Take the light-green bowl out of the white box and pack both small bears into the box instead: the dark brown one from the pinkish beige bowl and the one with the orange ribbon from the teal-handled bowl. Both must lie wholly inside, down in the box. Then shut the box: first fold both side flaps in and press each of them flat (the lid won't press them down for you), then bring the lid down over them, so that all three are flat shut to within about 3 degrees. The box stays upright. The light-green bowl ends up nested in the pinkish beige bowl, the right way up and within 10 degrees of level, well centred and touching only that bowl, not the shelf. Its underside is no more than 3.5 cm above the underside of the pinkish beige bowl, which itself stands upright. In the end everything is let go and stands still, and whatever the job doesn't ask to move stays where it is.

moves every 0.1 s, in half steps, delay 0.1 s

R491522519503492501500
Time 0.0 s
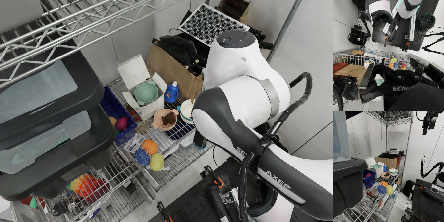C558 R530662326503600493434496425088e584588226

R481542538503484501500
R473562555504476500500
R477558549503480501500
R476562553503478501494
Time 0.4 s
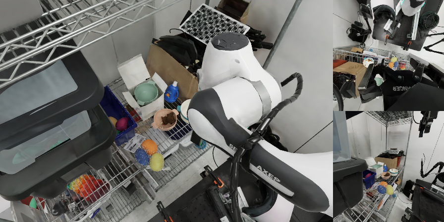C558 R527667331502600494439497421088e582587229

R474562558504474500494
R472566563505472502500
R477554550504476500500
R476556553504476500500
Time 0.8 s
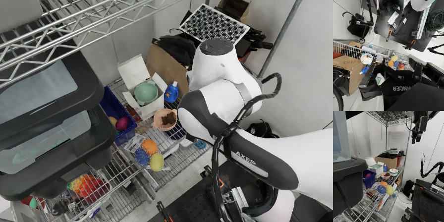C558 R523676338502600496448497415082e577585237

R474556558505474502500
R471560566507472501500
R477548555504478500500
R474552558504478500494
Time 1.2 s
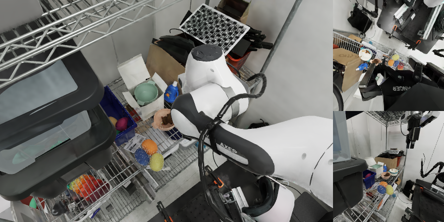C558 R520685345502600498458499409082e573585244

R470552564505474502494
R467558572505472502500
R472548559503478503500
R469552560503478503500
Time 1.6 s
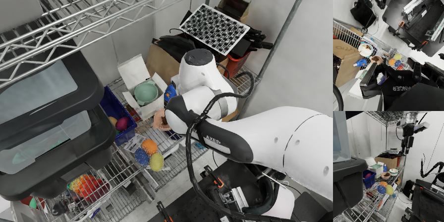C558 R517694352502600501469502405076e567585252

R464554565503476503500
R460560571504474505500
R466550559503478503500
R467554561503478503495
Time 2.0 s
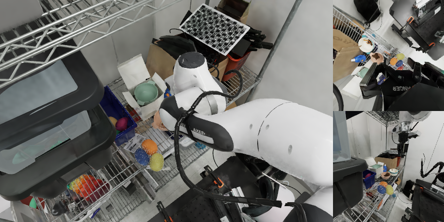C558 R513702360501600503479503402076e561587260

R464556565504476505495
R460560571504474505500
R469550560503478503500
R468554563503478503500
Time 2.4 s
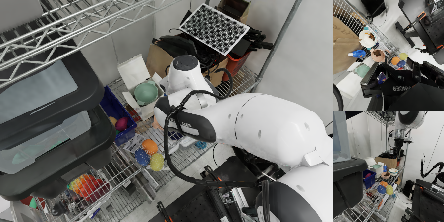C558 R509710367500600505490505401071e555590268

R467556568504476505500
R463562574504474505500
R471552562503480503500
R468556565503478503494
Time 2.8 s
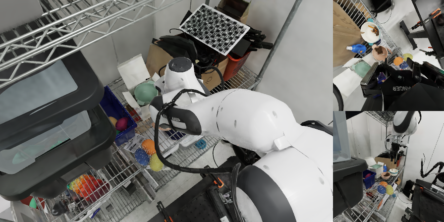C558 R505719375499600507502507400071e549595276

R465560568504476505494
R462562572505474507495
R468554563504480505500
R472550557502482506500
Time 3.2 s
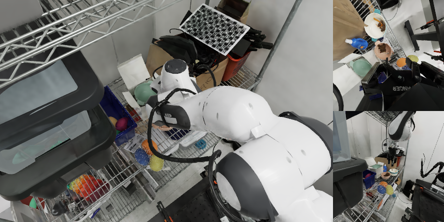C558 R502727382498600508513508401065e544601284

R472542553502484506500
R474534547502484506500
R477530544502486506500
R478526537502488506500
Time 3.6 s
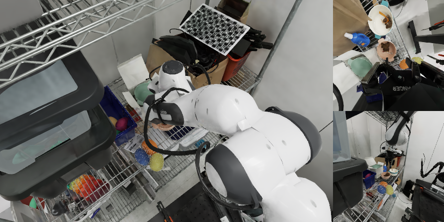C558 R499733387497600509519509402064e541606289

R481522532502490506500
R482518529502492506500
R483516527502492506500
R485514526502492506500
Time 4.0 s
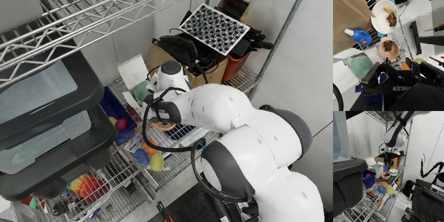C558 R498736391496599509524510403064e540609293

R485514526502492506500
R488512522502494506500
R490508517500496504500
R490506513
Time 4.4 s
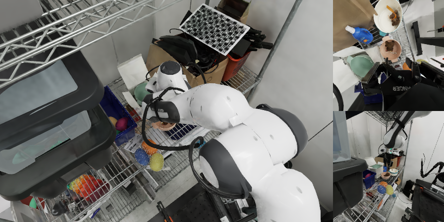C558 R497738393496599510527511404064e539611294

R491502510
R493502509
R492500508
R494500507
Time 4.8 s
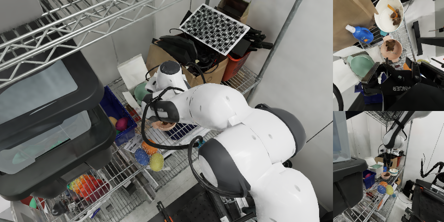C558 R496739394495599510527511404064e539612295

R497502503
hold
hold
hold
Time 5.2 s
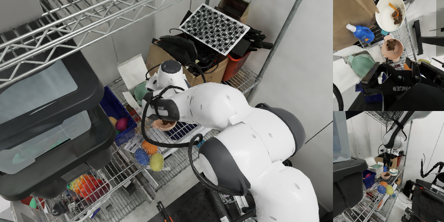C558 R496739395493599510528511405064e539613296

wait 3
R508526510500502500500
R515552520
R515552520
R517568530503504501500
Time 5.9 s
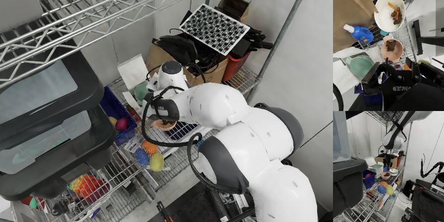C558 R497742395494599509527510404064e539614297

R515576537
R508558531
R507564532503502501500
R505564533503504503500
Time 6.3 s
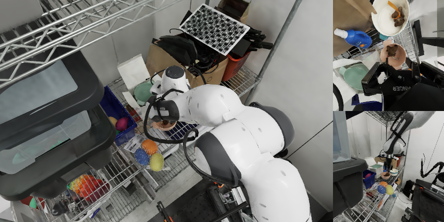C558 R500752398494599508526509404064e539620302

R501550528
R497550525
R496548521
R494532518
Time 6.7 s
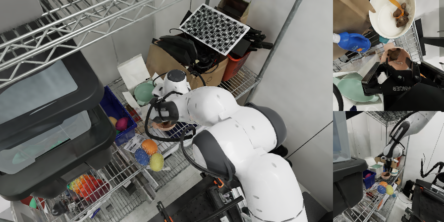C558 R501760400494599508524509403064e538626306

R493532516
R493530514
R493530514
R494524511
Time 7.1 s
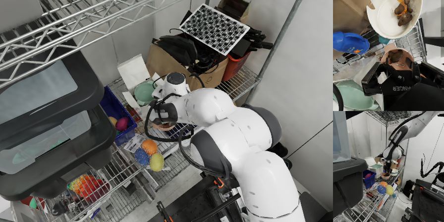C558 R501764401493599508524509403064e538629308

R496522510
R496520510
R496520510
R496520510
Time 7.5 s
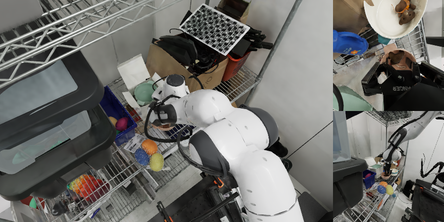C558 R500767402493599508524509403064e537632309

R496522510
R496516510
R496512510
R497506510
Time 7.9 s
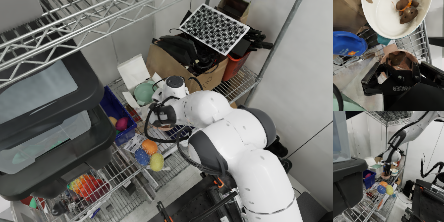C558 R500770402493599508524509403064e537634310

R497502508
R497502508
R497502508
R498502505
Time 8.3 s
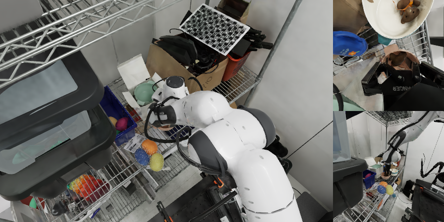C558 R500771402493599509524510403064e537635310

hold
hold
hold
hold
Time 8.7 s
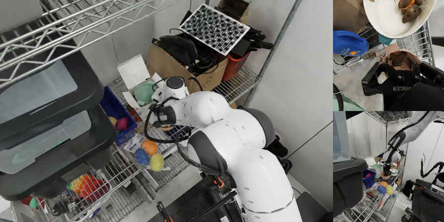C558 R500771403493599510524511404064e537635310

hold
R502500499499500498460
R502500499499500498460
R502500499499500498463
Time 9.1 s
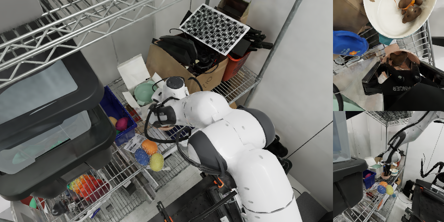C558 R500771403493599510524511404056e537635310

R502500499499500498474
R501500497499500498479
R501500497499500498479
R501500497499500498479
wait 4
R496468495
R491434495
R487404490
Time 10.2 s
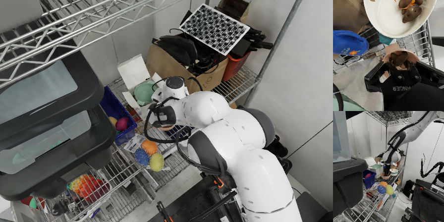C558 R499770403493599510524511404045e537634310

R486380486
R492390469501492497490
R500410452500482496490
R507444434501468493490
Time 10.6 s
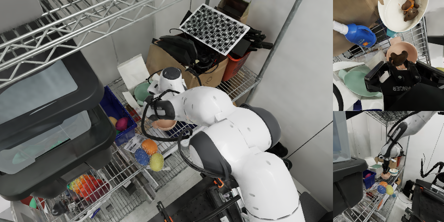C558 R495756404492599511527512404045e537628306

R512468424501458493490
R511482417501452493490
R510486418504450494490
R508486419505448496490
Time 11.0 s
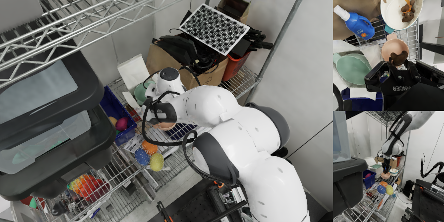C558 R495753397494599509542511410045e538621303

R507484422506448498490
R507482422506446498490
R510480425507446497490
R510480425507446497490
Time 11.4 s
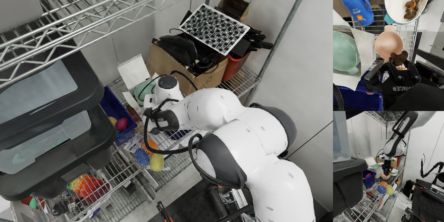C558 R494753387495600508566510426044e539616300

R508480425508448499490
R509486432506448500490
R508494436506448500490
R510522451506462500490
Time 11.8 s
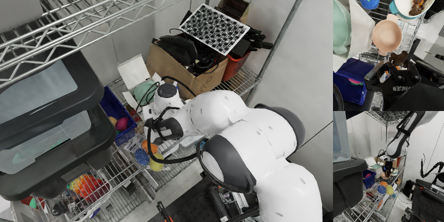C558 R493753378495599508583509445044e541613297

R510542461504478500490
R508546473505488502490
R504550483503492503490
R501546491503494503490
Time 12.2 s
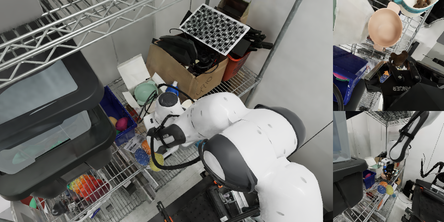C558 R495759373495600508589508455044e541613298

R500540496503496503490
R498532501503496503490
R498524505505496502490
R497518508506496504490
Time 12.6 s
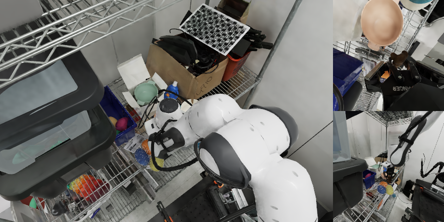C558 R495765371495600508589508456044e540616300

R496516510506498504490
R498516512505498502490
R498516512
R498516512
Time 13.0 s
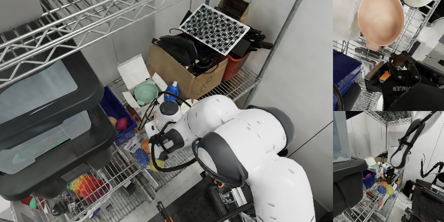C558 R495769370494600508589509456044e540619302

R496512512
R496506510
R496502510
R497498510
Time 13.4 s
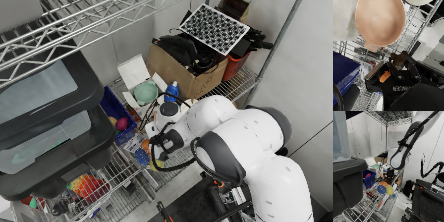C558 R495771371494600508589508456044e539620302

R497498508
R497498508
R498498505
hold
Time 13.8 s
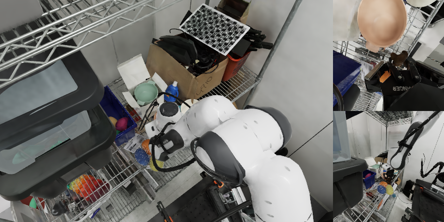C558 R495771372494599509590509457044e539620303

hold
hold
hold
hold
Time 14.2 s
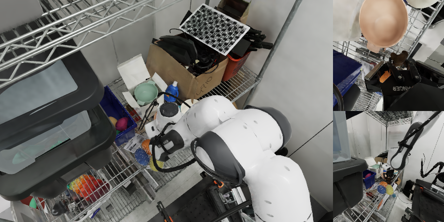C558 R494771372494599510590510458044e539620303

hold
hold
hold
hold
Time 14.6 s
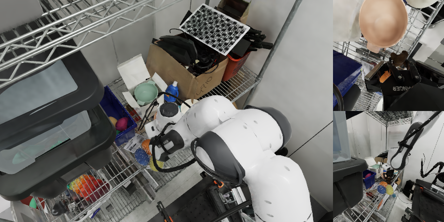C558 R494771372494599510590510457044e539620303

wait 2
R502500499500500500516
R502500499500500500516
R502498499500500500516
R502498499500500500508
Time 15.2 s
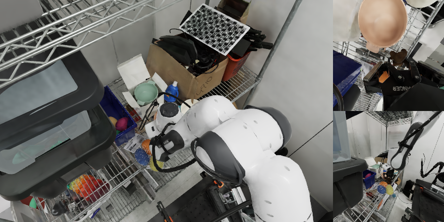C558 R495771372494599510590510457056e539620303

hold
hold
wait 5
R499460498
R499424498
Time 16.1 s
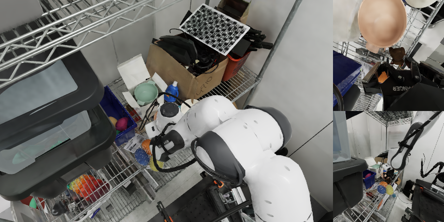C558 R495771372494599510590510457060e539620303

R500390500
R502368495
R501372497496508500500
R499382503494514500500
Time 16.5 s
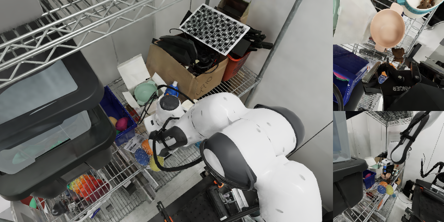C558 R494757375493599512589512457060e542613298

R495406509491528504500
R489424515490540508500
R480436525489548511500
R474442537489550511500
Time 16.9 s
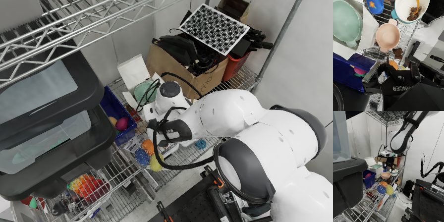C558 R494743377493599513584513448060e546606292

R471444544489552511500
R470444549489552511500
R467446550489552511500
R465446551489552511500
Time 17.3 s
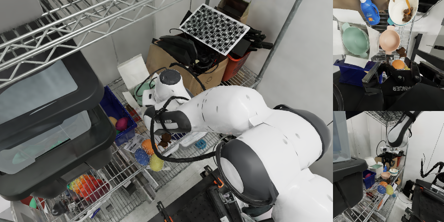C558 R493735383491599513568515428060e547604291

R459452552491552510500
R456460555491552510500
R451470559489552511500
R448480563487550512500
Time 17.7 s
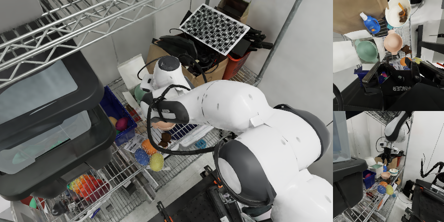C558 R491726390490599514545517412060e546605290

R446490570487550512500
R444496575487550512500
R441502576487550512500
R438506580487550512500
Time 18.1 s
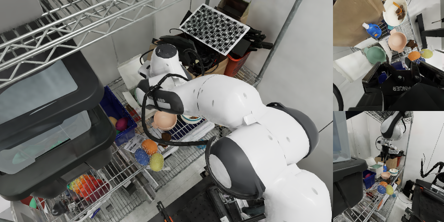C558 R487721400489598514517516403060e543609294

R436508581487550512500
R434510581487548512500
R444510558489534509500
R444510553490530508500
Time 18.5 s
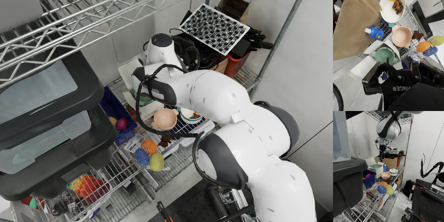C558 R483720410488598513493513401060e540616299

R446510548490528508500
R446508546490528508500
R452508535492520508500
R454510530492516508500
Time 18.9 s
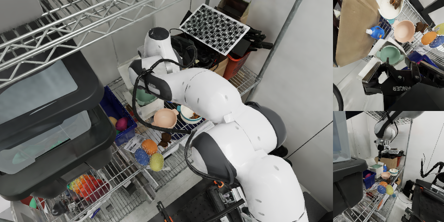C558 R480720418487598513475510404060e537624304

R456510525494514507500
R456510520493512505500
R457508518493512505500
R459508515493510505500
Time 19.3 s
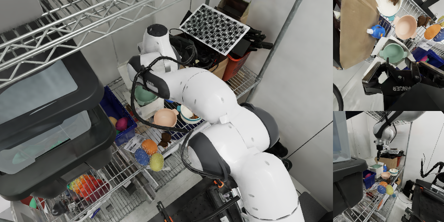C558 R478720422487598513466508406060e536629307

R459508515494510507500
R460510514494510507500
R463510509493506505500
R465512504493502505500
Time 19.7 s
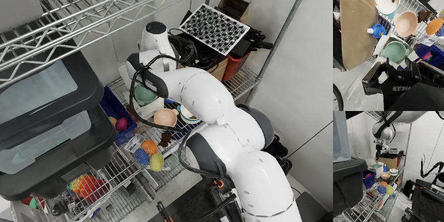C558 R477719425486598514461507408060e535633308

R467510498493500505500
R467510494495498504500
R471510492495498504500
R470510491495498504500
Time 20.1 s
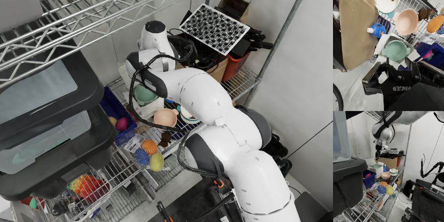C558 R476720426486598514458507409060e535635309

R474506495
R480500499
R488496503
R497494503
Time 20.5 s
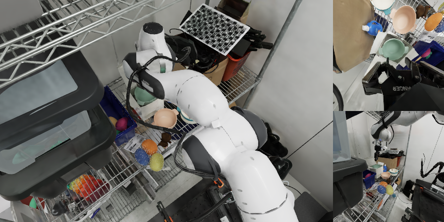C558 R472721425485598511458504409060e533638310

R503496503
R504498500
R504500498
hold
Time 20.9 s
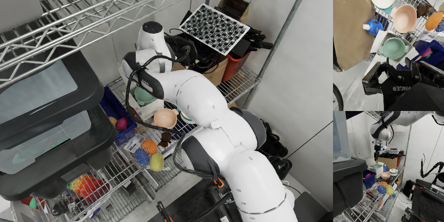C558 R472721425485598512459505409060e533639310

hold
hold
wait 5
R502530499
R503560503
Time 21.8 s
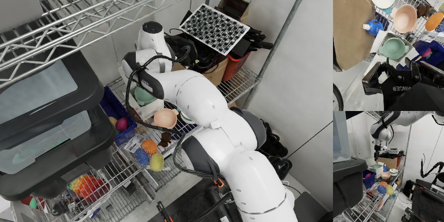C558 R472721425485598512459504409060e533639310

R500562504
R498576512
R493584516
R492568516
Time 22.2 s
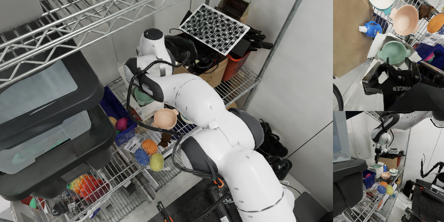C558 R474730424486599510459503409060e532642311

R490566517
R489560520
R487542521
R485538521504500505500
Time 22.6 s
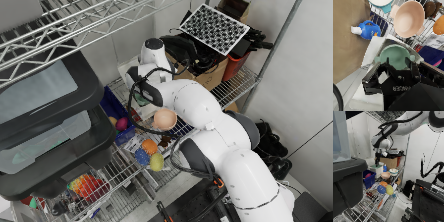C558 R474740424487599509459503409060e532646312

R485534521504500505500
R483532522506498504500
R485524521506500504500
R485520521506500504500
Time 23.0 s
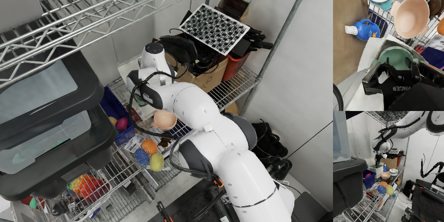C558 R474747424487599509459503409060e532651313

R485518521506500504500
R485518521506500504500
R487518521504500505500
R487520521504500505500
